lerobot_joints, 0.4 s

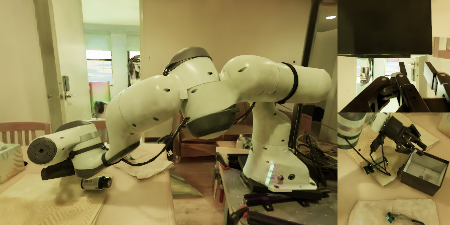R joints 52 85 -60 -76 -12 143 106, 800 -10 133, 45 -81 -38, 87 50 -3, 31. Camera 259 616 460, 16 -96 -22, -99 -16 2
{"j1.pos": 51.7, "j2.pos": 84.7, "j3.pos": -60.2, "j4.pos": -76.4, "j5.pos": -12.1, "j6.pos": 142.6, "j7.pos": 106.2, "grip.pos": 36}

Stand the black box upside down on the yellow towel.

{"j1.pos": 46.7, "j2.pos": 87.1, "j3.pos": -58.2, "j4.pos": -69.9, "j5.pos": -15.6, "j6.pos": 142.3, "j7.pos": 109.3, "grip.pos": 37}
